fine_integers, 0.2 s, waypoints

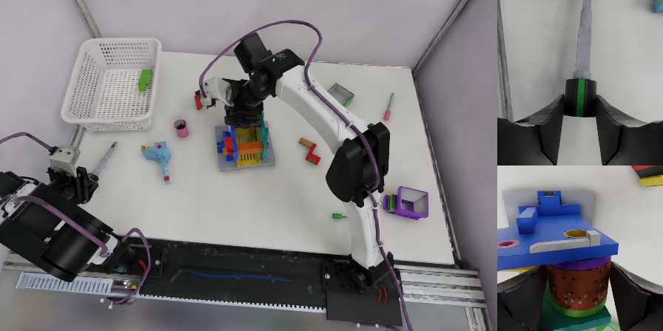R 384 33 159, 13 51 -85, 94 20 26, 68. L 196 447 46, 81 -12 -58, -15 -99 0, 33. Camera -122 -14 829, 46 2 -89, 7 -100 1
38367,3340,15903,-17077,-22649,-7360,6768,19567,44655,4624,27196,-2061,14093,3270

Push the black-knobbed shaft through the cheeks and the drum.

38389,3346,15900,-17073,-22628,-7361,2631,19559,44766,6775,27177,-2000,14011,0
